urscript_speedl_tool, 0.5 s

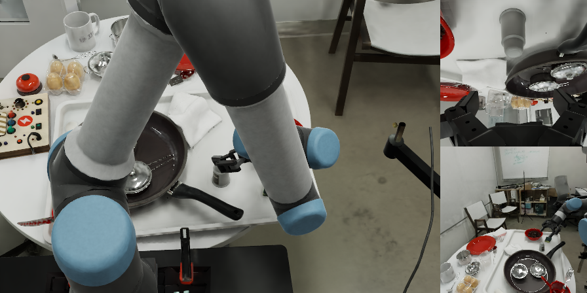R 21 932 755, -58 63 51, -66 0 -75, 85. Camera 1084, 0 77 63, 100 0 0

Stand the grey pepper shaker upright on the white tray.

speedl(in_tool([0.001, 0.000, 0.000, 0.00, 0.00, 0.00]), a=5)
rq_move(0)
